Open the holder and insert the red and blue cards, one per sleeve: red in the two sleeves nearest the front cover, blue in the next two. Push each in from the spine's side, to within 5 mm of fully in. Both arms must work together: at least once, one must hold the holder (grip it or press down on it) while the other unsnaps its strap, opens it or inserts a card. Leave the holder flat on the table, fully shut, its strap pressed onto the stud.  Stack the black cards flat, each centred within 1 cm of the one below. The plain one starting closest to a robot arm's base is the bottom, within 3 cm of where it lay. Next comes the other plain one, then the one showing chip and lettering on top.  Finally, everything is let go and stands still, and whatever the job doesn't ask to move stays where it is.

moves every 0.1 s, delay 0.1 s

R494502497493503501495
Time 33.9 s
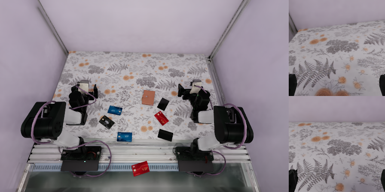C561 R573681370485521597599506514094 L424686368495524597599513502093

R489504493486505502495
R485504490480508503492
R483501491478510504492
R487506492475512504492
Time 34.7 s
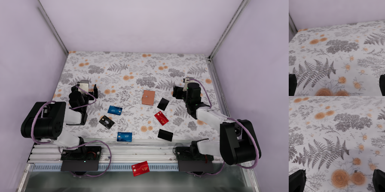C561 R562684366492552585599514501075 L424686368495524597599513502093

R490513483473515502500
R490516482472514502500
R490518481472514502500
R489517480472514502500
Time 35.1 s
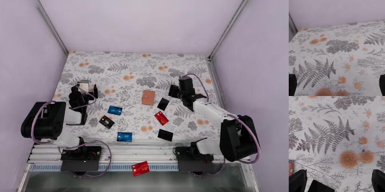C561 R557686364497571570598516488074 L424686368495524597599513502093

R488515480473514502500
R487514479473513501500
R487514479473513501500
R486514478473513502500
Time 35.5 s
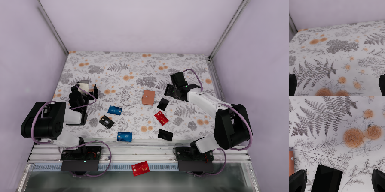C561 R552691361501586550596514474074 L424686368495524597599513502093

R484514477473512503500
R484513476474511503500
R485511477476510503500
R486509479479508502500
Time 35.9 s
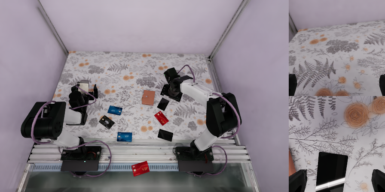C561 R548695358503596529592509462073 L424686368495524597599513502093

R491504482485506501500
R492503484487505501500
R492502486488504501500
R491502489488504501500
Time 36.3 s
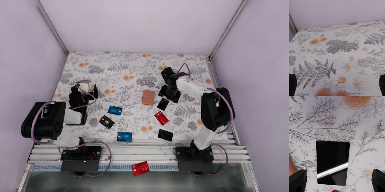C561 R545698355502599516589505456073 L424686368495524597599513502093

R490503489488504501500
R490503487488504501500
R492501487490503501500
R494499489492503500500
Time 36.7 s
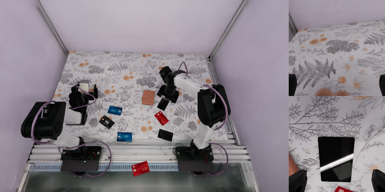C561 R543700355501600508588503452073 L424686368495524597599513502093

R496498491494502500500
R497497493496501500500
R497497494496500499500
R497497494497500499500
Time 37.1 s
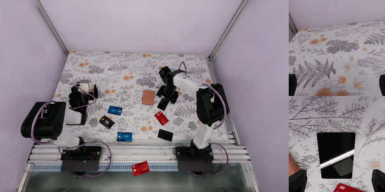C561 R543700354500600505587502451073 L424686368495524597599513502093

R498497495
R499499496
R501499497
hold
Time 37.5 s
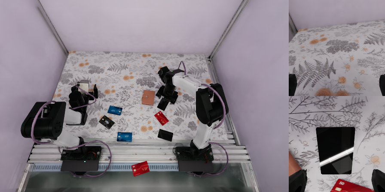C561 R542700353501600502587500451073 L424686368495524597599513502093

hold
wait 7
R498508502
R496516501
R496523501
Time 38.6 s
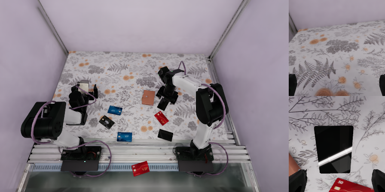C561 R542700352501600502587500451073 L424686368495524597599513502093

R496527499499499500500
R497527496
R499524496
R499520496
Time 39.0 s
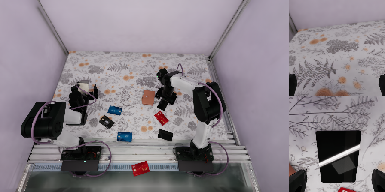C561 R541705353501600502587500451073 L424686368495524597599513502093

R500519496
R501518495
R501518494
R501517494
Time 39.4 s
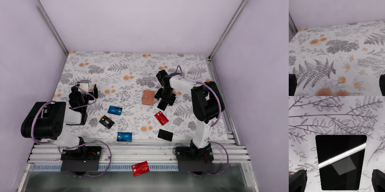C561 R540708354501600502587501451073 L424686368495524597599513502093

R501517494
R501515494
R501513494
R501510494
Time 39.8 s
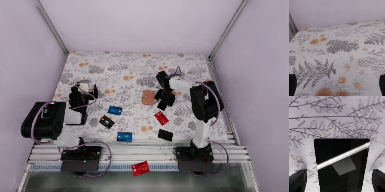C561 R540710354500600503587501451073 L424686368495524597599513502093

R501509493
R502509493
R502509493
R502508494
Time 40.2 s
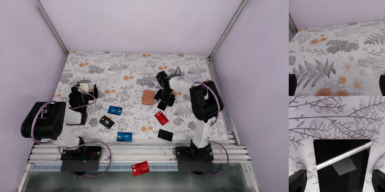C561 R540711353500600502587501451073 L424686368495524597599513502093

R501506496
R500504497
R500504497
R500504497
R500504497
R500504497
R500504497
R500504497
R500504497
R500504497
R500504497
R500504497499500500495
R500504497499500500495
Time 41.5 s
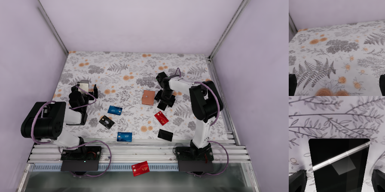C561 R541711353500600502587500451072 L424686368495524597599513502093

R501504497499500499492
R502504496499500499492
R503504496499500499492
R503503496499500499492
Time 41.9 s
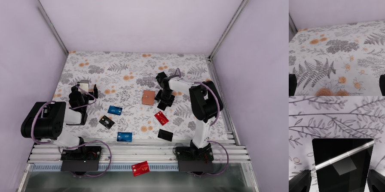C561 R540711353500600503587501452062 L424686368495524597599513502093

R503503496499500499492
R503504496498500499492
R503503497498500499492
R502503497498500499492
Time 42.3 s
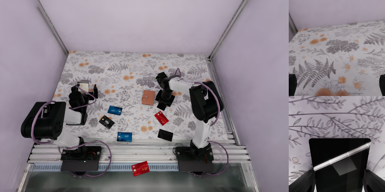C561 R540711353500600503587501452054 L424686368495524597599513502093

R502503497498500499495
R502503497498500499495
R502488497498500499506
R502473497
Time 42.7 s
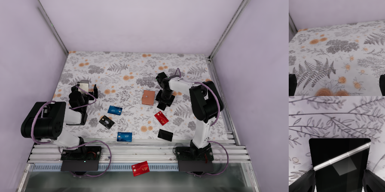C561 R540711353500600503587501452053 L424686368495524597599513502093

R501474499
R501475500
R498476506
R496477509504500502500
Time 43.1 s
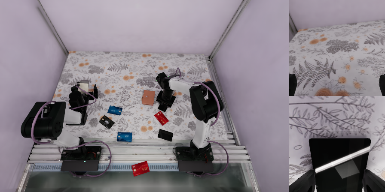C561 R541711350502600498587497452053 L424686368495524597599513502093

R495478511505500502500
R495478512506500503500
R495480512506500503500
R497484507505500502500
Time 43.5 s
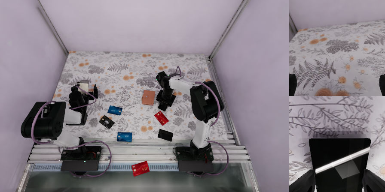C561 R541708351502600499587498452053 L424686368495524597599513502093

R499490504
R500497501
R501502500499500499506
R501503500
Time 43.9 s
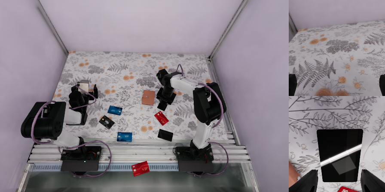C561 R540704352500600502587501451049 L424686368495524597599513502093

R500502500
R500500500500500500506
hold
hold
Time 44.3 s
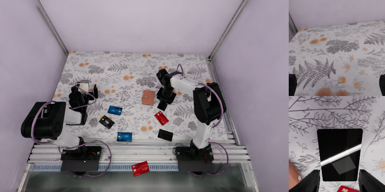C561 R540704353500600502587501451044 L424686368495524597599513502093

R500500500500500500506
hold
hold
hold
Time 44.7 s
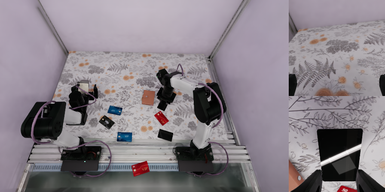C561 R540704353500600502587501451039 L424686368495524597599513502093

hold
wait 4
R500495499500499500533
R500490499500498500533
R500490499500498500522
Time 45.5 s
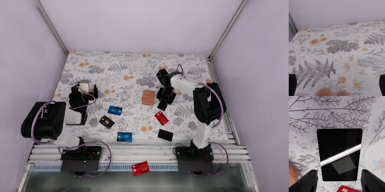C561 R540704352500600502587501451060 L424686368495524597599513502093

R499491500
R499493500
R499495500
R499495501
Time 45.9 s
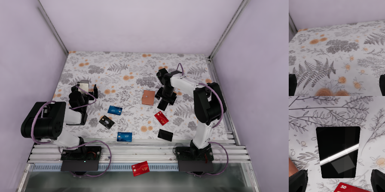C561 R540703352501600501587500451072 L424686368495524597599513502093

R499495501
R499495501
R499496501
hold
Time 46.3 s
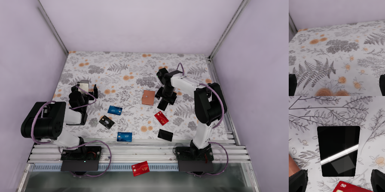C561 R540702352500600502588501452072 L424686368495524597599513502093

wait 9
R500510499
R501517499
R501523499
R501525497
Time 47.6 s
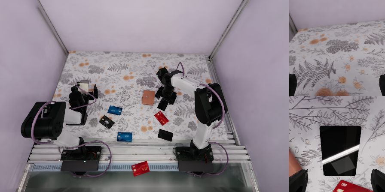C561 R540702352500600503588501453072 L424686368495524597599513502093

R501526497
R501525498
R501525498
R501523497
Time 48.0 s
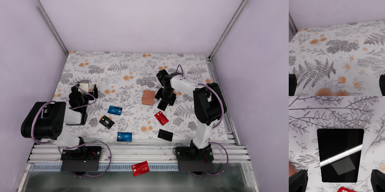C561 R540705352500600503588502453072 L424686368495524597599513502093

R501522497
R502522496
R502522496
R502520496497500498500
